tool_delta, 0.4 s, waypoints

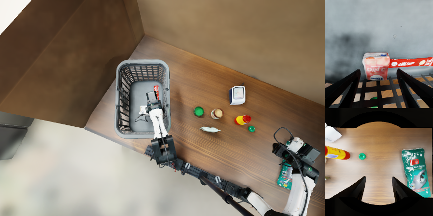R 667 1009 -38, 19 91 36, 89 0 -46, 62. L -36 1130 195, 0 99 12, -5 -12 99, 78. Camera 1199, 0 98 19, 100 0 0

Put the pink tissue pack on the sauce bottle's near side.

R500500500500500500501 L503500520500500499501
